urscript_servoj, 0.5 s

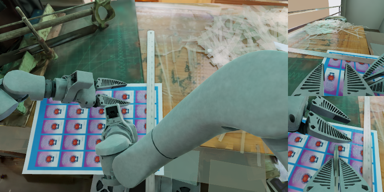R joints 37 3 -138 -123 157 31 -47, 411 90 29, 46 15 -88, 32 -95 0, 14. L joints 48 62 43 -96 -37 9 -47, 511 91 60, 25 -80 -55, -96 -29 -1, 64. Camera 206 -48 802, 38 8 -92, 12 -99 -4
servoj([0.6399, 0.0468, -2.4001, -2.1390, 2.7484, 0.5403, -0.8288]) # right
rq_move(225) # right
servoj([0.8309, 1.0851, 0.7424, -1.6726, -0.6443, 0.1593, -0.8256]) # left
rq_move(119) # left

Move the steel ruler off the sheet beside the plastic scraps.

servoj([0.6414, 0.0482, -2.4076, -2.1380, 2.7471, 0.5461, -0.8244]) # right
rq_move(162) # right
servoj([0.8999, 1.1735, 0.7008, -1.7243, -0.7074, 0.1627, -0.7715]) # left
rq_move(142) # left
